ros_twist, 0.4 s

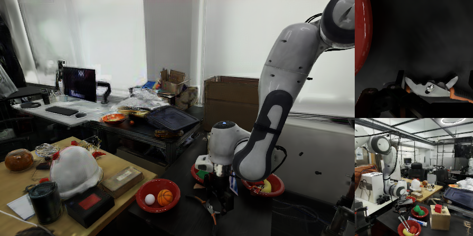R 536 141 19, -1 1 -100, -96 29 1, 89. Camera 247 611 586, 69 -63 -35, -67 -74 0

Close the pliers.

twist: {linear: {x: 0.000, y: 0.000, z: 0.000}, angular: {x: 0.00, y: 0.00, z: 0.00}}
gripper: {position: 0.089}
